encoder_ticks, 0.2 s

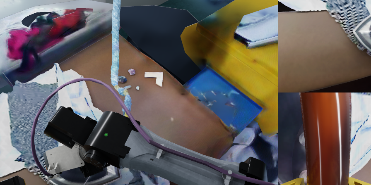R joints 46 114 115 -67 7 -48, 341 88 206, 37 20 -91, 92 0 38, 28. L joints 14 77 98 -84 7 12, 272 277 306, 47 -1 -88, 0 -100 1, 93. Camera 76 50 805, 53 -21 -82, -36 -93 0
2567,3341,3355,1284,2128,1499,28,2205,2924,3167,1090,2127,2184,93

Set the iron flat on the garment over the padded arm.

2573,3335,3299,1373,2156,1511,0,2205,2924,3167,1090,2127,2184,93
